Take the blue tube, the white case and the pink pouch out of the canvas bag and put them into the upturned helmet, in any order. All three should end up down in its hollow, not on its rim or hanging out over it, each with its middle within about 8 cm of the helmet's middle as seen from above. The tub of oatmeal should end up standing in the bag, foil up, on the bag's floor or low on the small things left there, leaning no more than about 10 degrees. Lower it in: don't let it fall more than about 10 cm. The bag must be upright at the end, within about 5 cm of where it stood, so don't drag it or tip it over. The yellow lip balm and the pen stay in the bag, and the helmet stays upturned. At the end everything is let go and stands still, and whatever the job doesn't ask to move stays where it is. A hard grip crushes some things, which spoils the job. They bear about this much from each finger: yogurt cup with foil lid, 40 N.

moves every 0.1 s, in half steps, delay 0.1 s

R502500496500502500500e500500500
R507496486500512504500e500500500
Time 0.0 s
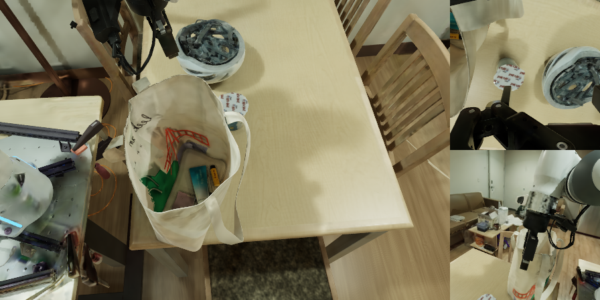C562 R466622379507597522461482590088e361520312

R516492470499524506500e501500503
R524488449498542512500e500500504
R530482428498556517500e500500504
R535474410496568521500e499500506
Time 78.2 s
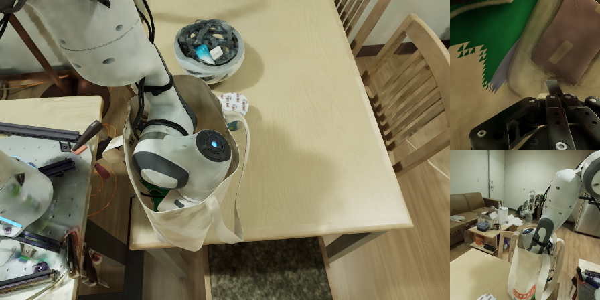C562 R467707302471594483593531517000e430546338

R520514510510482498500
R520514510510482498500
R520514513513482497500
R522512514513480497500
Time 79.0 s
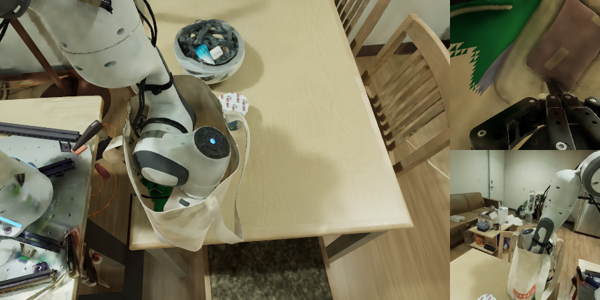C562 R470708307475596487590528533000e431546335

R525508535522482493500
R525508538522482491500
R526508541523484490500
R526508541523486490500
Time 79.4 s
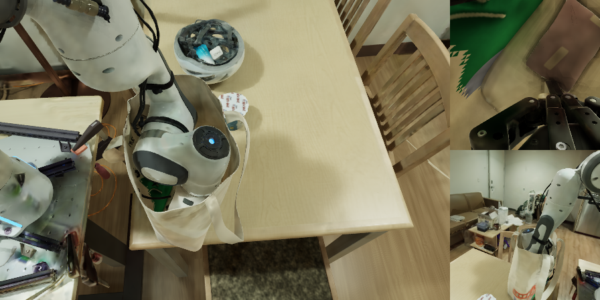C562 R472709311479598493588522542000e431545331

R524508541523488490500
R524508541523488490500
R523508539523490490500
R523508539522492489500
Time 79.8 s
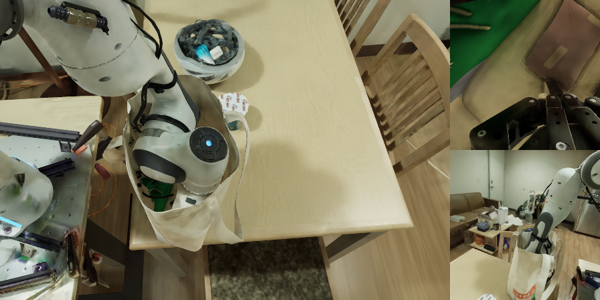C562 R475709317484599502586513549000e432544326

R518508534521494490500
R516508531518496491500
R507504526516498495500
R501500523514500498500
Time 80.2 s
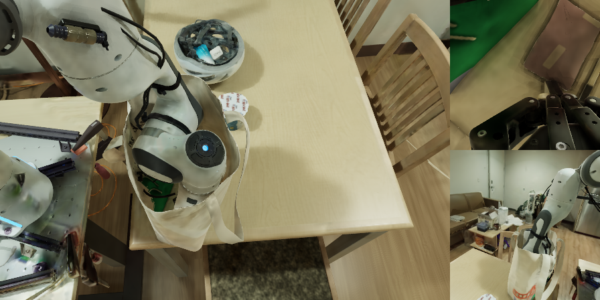C562 R477709321487599509586507550000e432544322

R496490521512500502540
R491480522512502506540
R484470530516500508540
R483460538520500508540
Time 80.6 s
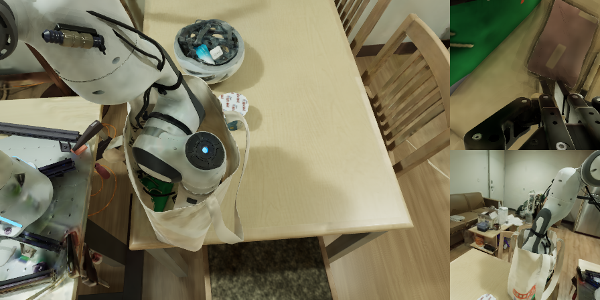C562 R476707323485598513586507550026e431542321

R488464537520500506540
R492472532519498503540
R495480527515496501532
R495486527515496501523
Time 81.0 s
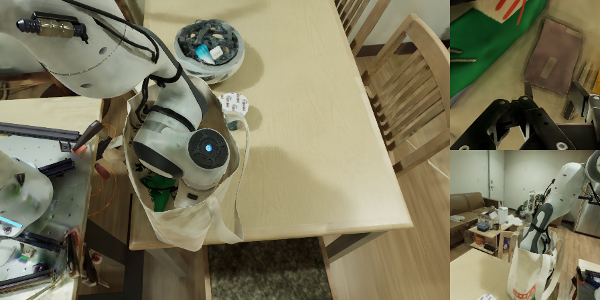C562 R476703327484597517586505550056e429540320

R495490527515496501514
R495492522512496502505
R496494516511498501500
R498496512509498500500
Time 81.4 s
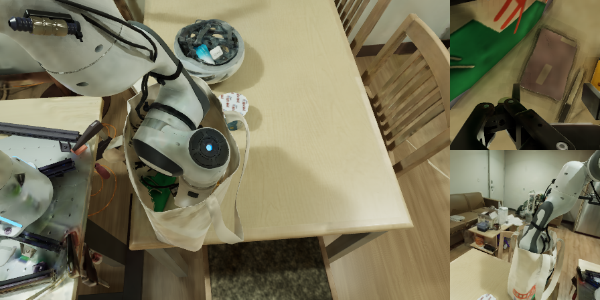C562 R476702329484597520586504552070e428539319

R498498512508498502500
R496498512508498502500
R497498510508498502500
R500498509506500501500
R502498505
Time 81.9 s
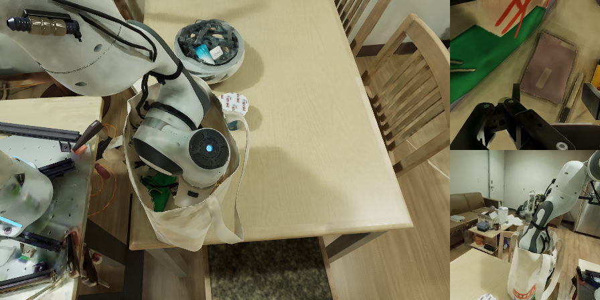C562 R475702330483596522585503552070e428539319

R503500504
R504500502
R504502502
R504502502
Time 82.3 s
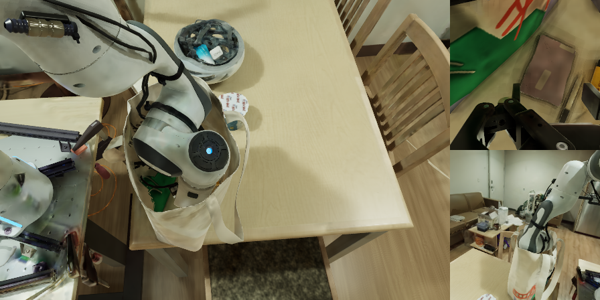C562 R475701330483596523585503552070e428539318

hold
hold
hold
hold
R498506499502504501510
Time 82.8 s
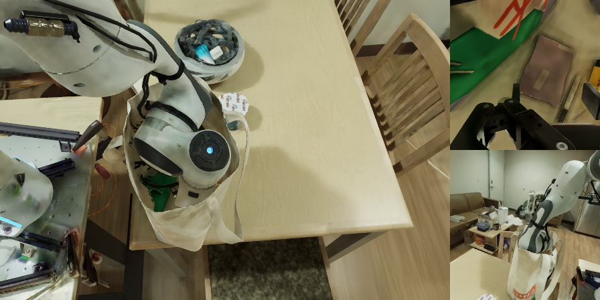C562 R476701330483596523585503552070e428539318

R496508500501510503510
R493512501501514503508
R490516502502516505500
R487518503501518507500
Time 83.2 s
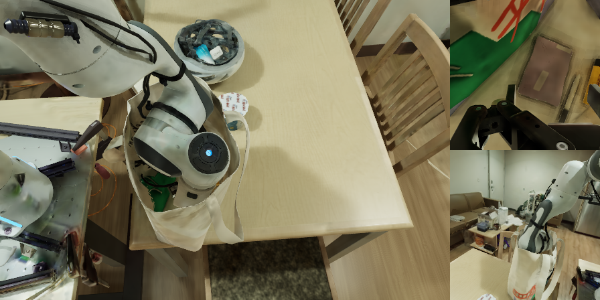C562 R475702331483595525588503547080e428539318

R486520502501518507500
R489522503501520507500
R491522504501520507500
R492524507502518505500
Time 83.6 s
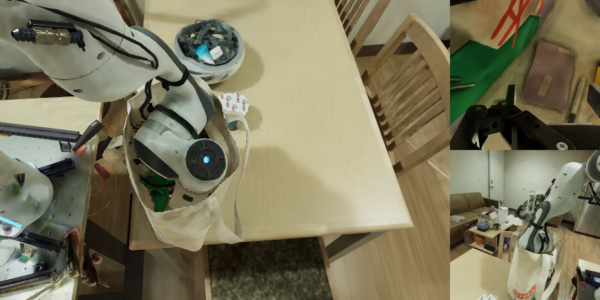C562 R473704331483594528591505541080e430540317

R495526509502518505500
R497528510502516505500
R500530509503514504500
R501530507503512504500
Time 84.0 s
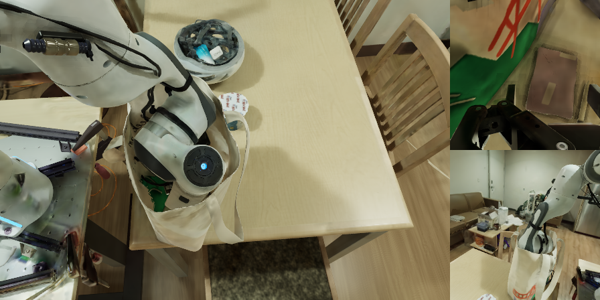C562 R472705333482593532593506536080e431542316

R499530506501510503500
R498528504501508503500
R497526501
R498522499
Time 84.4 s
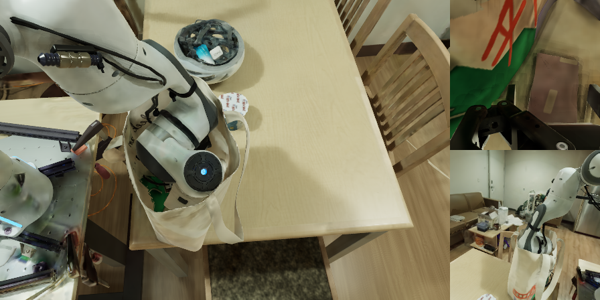C562 R472708335482592534594507532080e433544315

R502518496
R503514495
R504512493
R504512493
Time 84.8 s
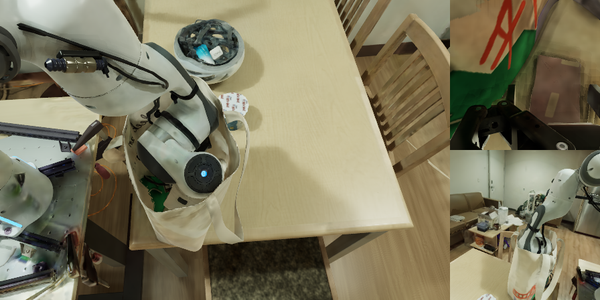C562 R471709335481592535595507532080e434545315

R502512492
R503512495
R502510496
R501506498
hold
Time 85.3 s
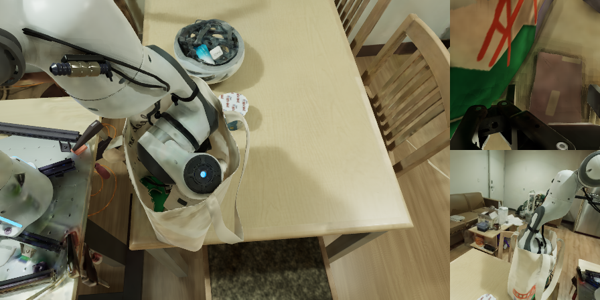C562 R472710334482592534595507531080e435545315

hold
hold
R500498500501500498460
R500498500501500498460
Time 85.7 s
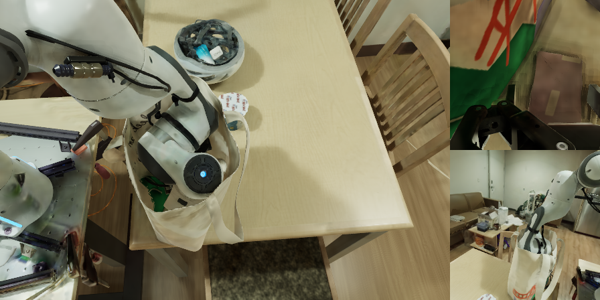C562 R472710334483593533595507531077e435546315

R498498499500500500460
R496498498500500500460
R496498498500500500460
R494500499500500500460
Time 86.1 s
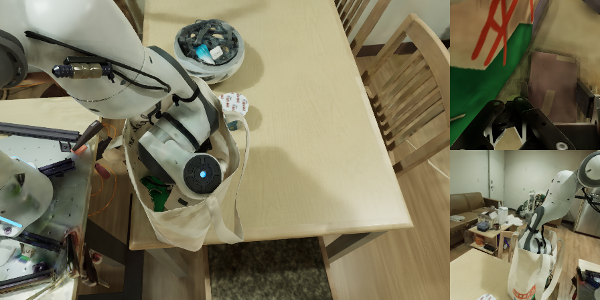C562 R472710334483593534595506531056e435546315

R494500499500500500460
R494500499500498500460
R494500499
R494500499
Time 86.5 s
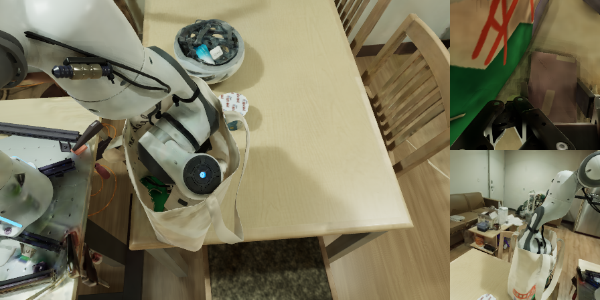C562 R472710334483593534595506531056e435545314

R494500499
R494500499
R496500500
R496500500
R496500500
R496500500
R496500500
R496500500
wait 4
R497486496500502500490
R497474494500504500490
R501456494
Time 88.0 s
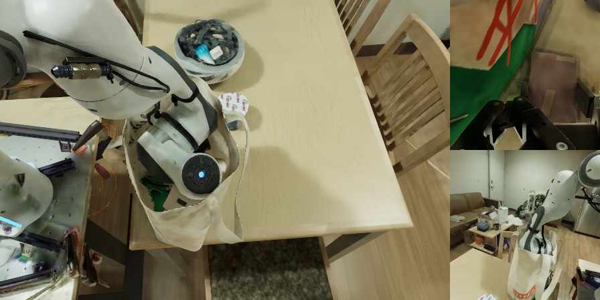C562 R471710334483593534595506531056e434545314

R510442494
R519430494498502499490
R518422496
R516420495497502505490
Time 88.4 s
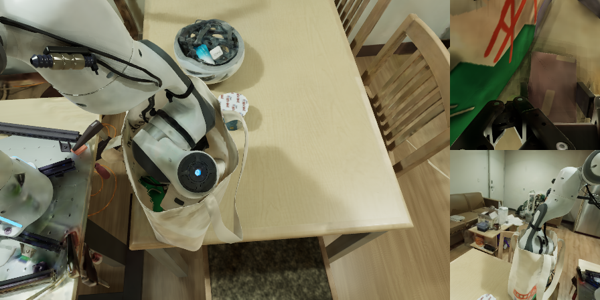C562 R472705333484593533595505532056e430541315

R514420494496502507490
R513420493494504508490
R510422489492506507490
R506422488490510506490
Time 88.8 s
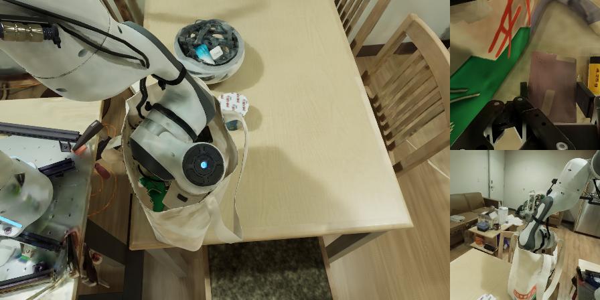C562 R474696331483593532595507532056e424536315

R503422486491512504490
R499422484491516504490
R497422480491518504490
R496416478491518504490
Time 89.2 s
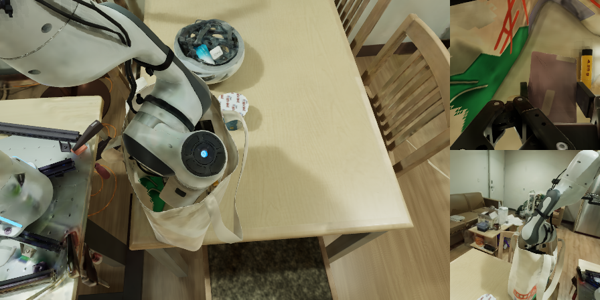C562 R474688328484594529596508526056e417531316

R495412475489518503490
R496408478491516504490
R496404482491514504490
R497402487494510503490
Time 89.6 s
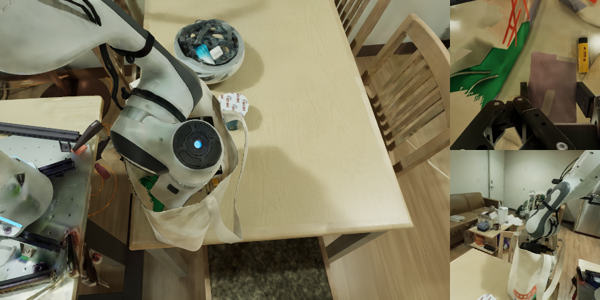C562 R474678324485595526598510520056e408526315

R497402492495508502490
R497392496496504500490
R496382498496500498490
R496374503496498498490
